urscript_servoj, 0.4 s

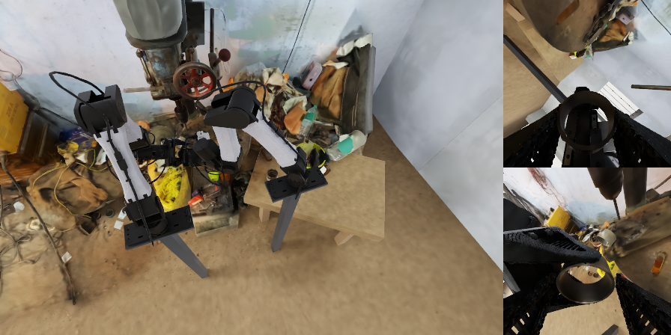R joints 58 131 35 68 20 48, 284 94 448, 74 52 -43, 25 -80 -54, 81. L joints 2 125 48 -11 65 -39, 291 92 451, 3 -91 -41, 61 -30 73, 60. Camera -341 49 1240, 51 -18 -84, -33 -94 0
servoj([1.0040, 2.2818, 0.6128, 1.1925, 0.3451, 0.8322]) # right
rq_move(34) # right
servoj([0.0263, 2.1848, 0.8368, -0.1918, 1.1392, -0.6786]) # left
rq_move(92) # left

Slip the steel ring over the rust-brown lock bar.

servoj([1.0304, 2.2310, 0.5453, 1.2018, 0.3769, 0.8380]) # right
rq_move(31) # right
servoj([0.0497, 2.2380, 0.9113, -0.2627, 1.1353, -0.6267]) # left
rq_move(202) # left
